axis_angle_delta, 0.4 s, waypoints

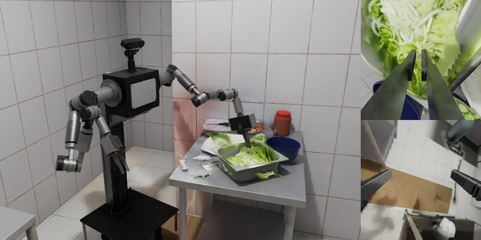R 402 -414 118, 59 -4 -80, 46 -80 38, 92. L 763 190 108, 39 -11 -91, -88 23 -41, 8. Base. Camera 1370 -1352 851, -54 77 -34, 82 57 0

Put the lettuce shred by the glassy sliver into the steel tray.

right position: 0.0 0.0 0.0; rotation: -0.70 -0.45 0.55 0.1
left position: 0.7 -0.8 -2.5; rotation: -0.75 -0.65 0.10 0.8; gripper: 0.5
base: 0.0 0.0 -0.1
